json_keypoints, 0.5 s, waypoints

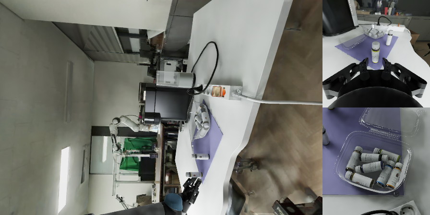R 461 154 26, 38 -79 -48, -90 -44 2, 47. Camera -27 -500 283, 87 48 -9, -6 -8 -99
{"arm": {"points": [416.2, 248.9, 84.6, 491.4, 168.8, 25.8, 431.4, 139.4, 27.2]}}

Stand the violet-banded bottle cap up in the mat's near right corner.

{"arm": {"points": [414.3, 263.4, 138.5, 484.5, 181.9, 75.7, 422.3, 157.2, 74.0]}}
